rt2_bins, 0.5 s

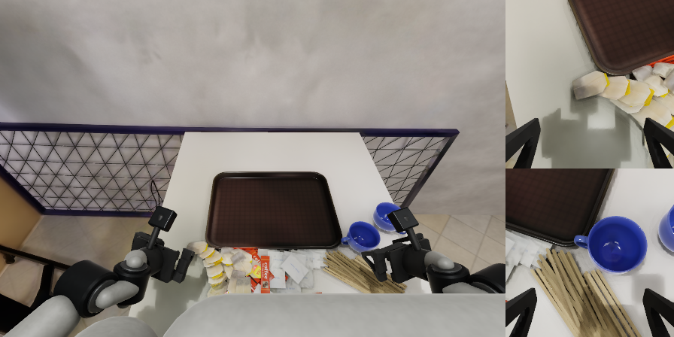R 345 -252 136, 63 23 -75, 34 -94 -1, 89. L 346 246 137, 62 -23 -75, -35 -94 0, 89. Base. Camera 65 60 703, 70 0 -72, 0 -100 0

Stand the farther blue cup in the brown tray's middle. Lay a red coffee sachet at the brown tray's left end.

0 128 128 128 128 128 128 2 128 128 128 128 128 128 2 135 128 128
